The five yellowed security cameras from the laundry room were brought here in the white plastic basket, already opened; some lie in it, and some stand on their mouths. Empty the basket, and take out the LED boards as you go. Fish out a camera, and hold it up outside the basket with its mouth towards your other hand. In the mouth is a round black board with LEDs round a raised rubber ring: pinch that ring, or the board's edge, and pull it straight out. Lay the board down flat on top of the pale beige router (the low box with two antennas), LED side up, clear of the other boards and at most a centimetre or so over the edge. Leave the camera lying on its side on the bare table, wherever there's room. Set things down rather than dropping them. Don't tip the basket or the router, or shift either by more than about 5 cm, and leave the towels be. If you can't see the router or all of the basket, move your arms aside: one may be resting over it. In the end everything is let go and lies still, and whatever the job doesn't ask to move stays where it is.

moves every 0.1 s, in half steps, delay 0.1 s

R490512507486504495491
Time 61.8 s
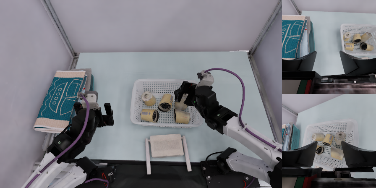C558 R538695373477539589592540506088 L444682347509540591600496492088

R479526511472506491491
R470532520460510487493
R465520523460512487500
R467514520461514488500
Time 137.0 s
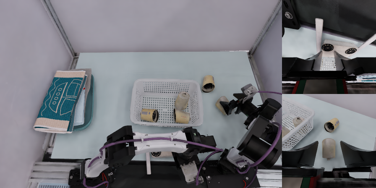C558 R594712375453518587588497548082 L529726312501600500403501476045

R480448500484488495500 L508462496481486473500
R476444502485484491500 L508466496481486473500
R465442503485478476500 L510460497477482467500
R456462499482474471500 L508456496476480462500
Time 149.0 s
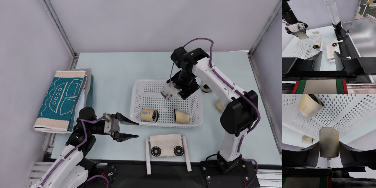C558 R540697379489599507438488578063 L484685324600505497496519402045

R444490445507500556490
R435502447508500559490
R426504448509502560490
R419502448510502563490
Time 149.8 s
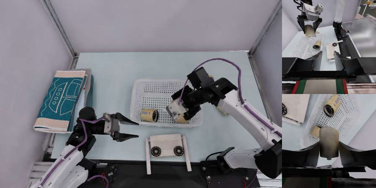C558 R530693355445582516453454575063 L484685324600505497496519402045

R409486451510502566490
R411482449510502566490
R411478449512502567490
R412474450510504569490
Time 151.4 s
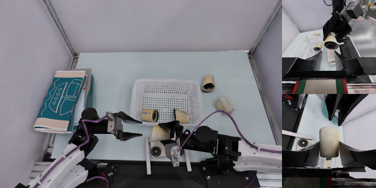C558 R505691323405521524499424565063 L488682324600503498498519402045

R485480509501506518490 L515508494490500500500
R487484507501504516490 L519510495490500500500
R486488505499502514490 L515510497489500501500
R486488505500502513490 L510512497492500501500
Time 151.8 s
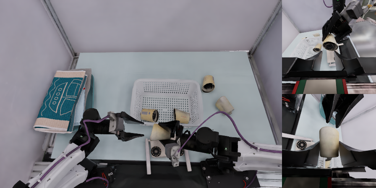C558 R504689323405517526504423564063 L490682324600502498497518402045

R488486503500502513490 L506510499492500501500
R489480504500502513490 L504508498494500501500
R492474501502500514490 L502508497494500501500
R494474501503500512490 L504510495493500502500
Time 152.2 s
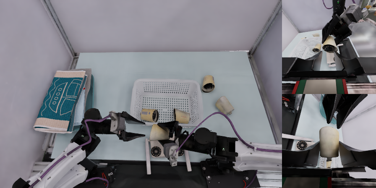C558 R503691323405517527505424565063 L491682324600502497497517402045

R496474499503500512490 L501510496
R497482500502500507490 L501510496
R500492500 L500508497
L500508497
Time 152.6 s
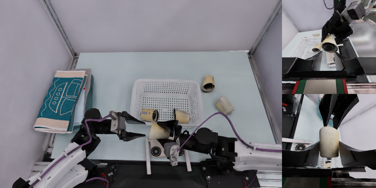C558 R502688324405512527509424564063 L491682324600502498498516401045

L500508497
L498508499
L498508499
R500504500 L498506499
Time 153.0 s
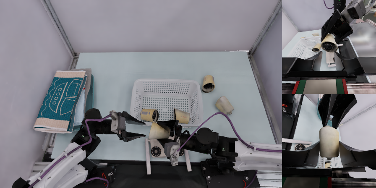C558 R502687324404511527510424564063 L491683324600503498498515401045

R500504500 L501504498
hold
hold
hold
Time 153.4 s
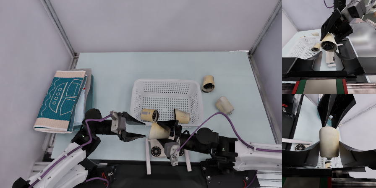C558 R502687324404511527510424564063 L491683323600503498498514401045

hold
hold
hold
hold
hold
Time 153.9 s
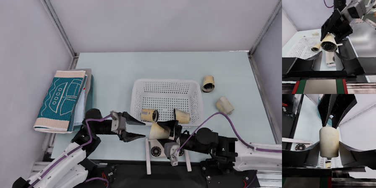C558 R502688324405512527509424564063 L491684323600503498497514401045

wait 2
L507502500501502496500
L513506503502504494500
L519508502500506493500
L518502503502506491500
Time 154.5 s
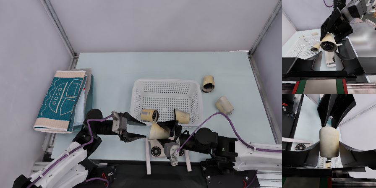C558 R502688324405512527509424564063 L492685323600503497497513401045

L517488501505504491500
L517482501507502490500
L518478496509502492500
L513482500508500493500
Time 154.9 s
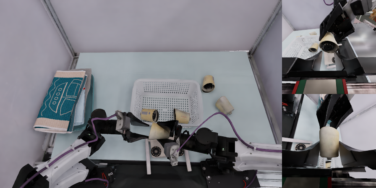C558 R502688324405512527509424564063 L494688324600503494494510401045

L508486503505498494500
L502484507505498494500
L502486504504498495500
L500488503
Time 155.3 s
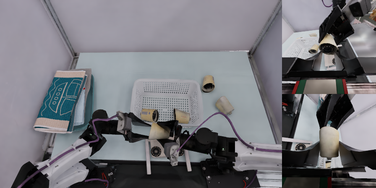C558 R502688324405512527509424564063 L496687323600501494494512401045

L502490501
L499490502
L499490502
L500492500
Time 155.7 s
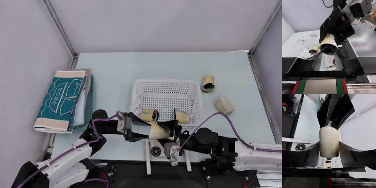C558 R502688324405512527509424564063 L496686324600500494494512401045

L500494500
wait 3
L508498499
L516498499
L521498499
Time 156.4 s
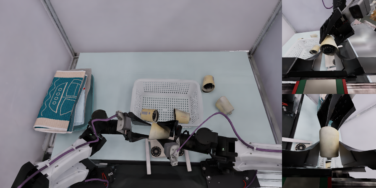C558 R502688324405512527509424564063 L496686323600500494494513401045

L526498502
L518494506
R500494497 L514492505
R496492495499496504490 L509488502
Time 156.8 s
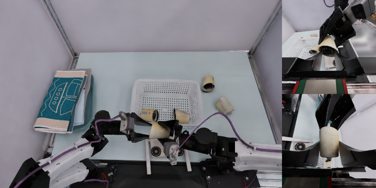C558 R503689325406514530509424564063 L499687324600501496496512401045

R495490494499494504490 L508486499
R495490494501494506490 L508486499504504498460
R496490492501494506490 L508486499504504498460
R494490488501492506490 L507486498504504498461
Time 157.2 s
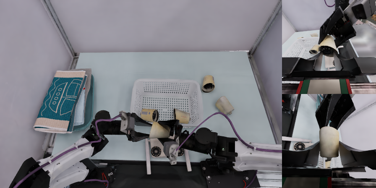C558 R503689325406514531510424564063 L499687324600501497497512401040

R494492488500494503490 L505488496504504498461
R493492490500492503490 L505488496504504498461
R493492490500494503490 L492488497504504498490
R494492488500492503490 L480490497504504498490
R494492488500492503490 L466490499504504498490
R495494491500494503490 L454492497504506498490
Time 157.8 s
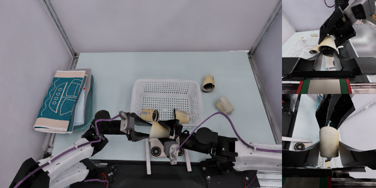C558 R503688325405512529510424564063 L498686324600500496496512401040

R498502496 L450500502
R503512502 L451510508
R505514504495504496490 L461520498496502505490
R505514504495504496490 L469528488492506507490
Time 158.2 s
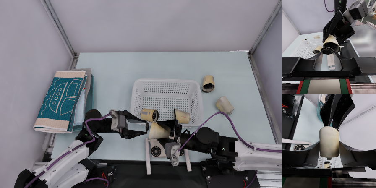C558 R502686323404510526509423563063 L492682325600497497498516401040

R505514504498504496490 L473530489492506507490
R505514504498504496490 L473530492492506507490
R505512504 L473528492492506507490
R504512505 L473528492492504507490
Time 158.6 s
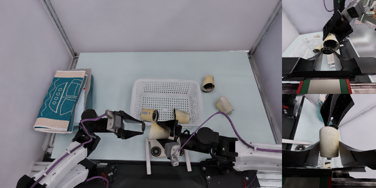C558 R502686323404510526509424564063 L488682325600497496497517401040

R504510505 L480526490494504505490
R502508504 L486526489494504505490
R503506502 L492528491492504504490
R502506501 L494526495491502505490
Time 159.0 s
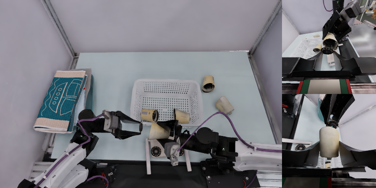C558 R502687323404511527509424564063 L486682325600497495496517402040

R502506501 L492526497492502504490
R500504500 L492520497495502504490
R500504500 L495520496495502504490
R500504500 L498512496
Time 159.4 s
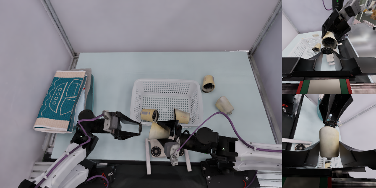C558 R502687324404511527509424564063 L485684325600498494495515401040

R500504500 L500508497
R500504500 L500506500
R500504500 L500504500
R500504500
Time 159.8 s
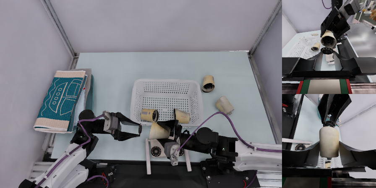C558 R502687324404511527509424564063 L485685324600499494494515401040

hold
hold
hold
hold
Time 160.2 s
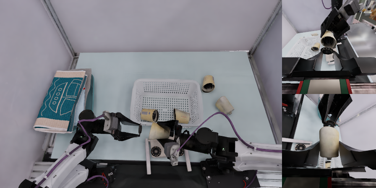C558 R502688324404512527509424564063 L485685324600499494494515401040

hold
R516500525495506504490 L510504500505504506490
R534500551490514507490 L518510499510510513490
R547500574484520508490 L526512499517516518490
R537496554485514509490 L523502500519514515490
R533498546484508508490 L522504501521512516490
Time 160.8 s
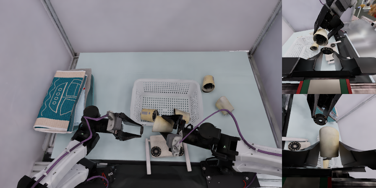C558 R507688331407511535516426565063 L487687324599504490490516402040

R533504543481506508490 L521510499522512517490
R542506557478510509490 L526506499525516519490
R534504544482508507490 L522502501522512514490
R528504539481504508490 L520508500522512517490
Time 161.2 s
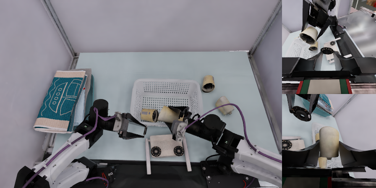C558 R515687343412509546528432568063 L491690324597515482479522405040

R528502542481504508490 L521510499524514518490
R536500558479508511490 L526504499528518519490
R529494548484508511490 L522500501522514514490
R521482544487504513490 L518506499522514514490
